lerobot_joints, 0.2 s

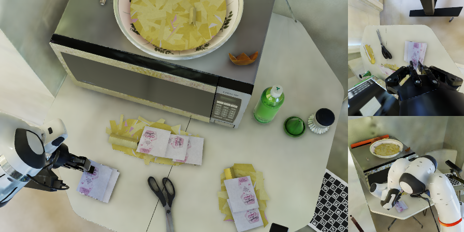R joints 38 28 -13 -125 -36 137 46, 495 137 73, 8 -50 -86, -14 85 -50, 22. Camera 372 -212 1218, 31 14 -94, 38 -92 -2
{"j1.pos": 38.0, "j2.pos": 28.0, "j3.pos": -12.8, "j4.pos": -124.7, "j5.pos": -36.3, "j6.pos": 137.4, "j7.pos": 46.1, "grip.pos": 25}

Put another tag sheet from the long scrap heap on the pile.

{"j1.pos": 38.2, "j2.pos": 31.4, "j3.pos": -12.8, "j4.pos": -123.3, "j5.pos": -36.5, "j6.pos": 139.1, "j7.pos": 47.4, "grip.pos": 36}
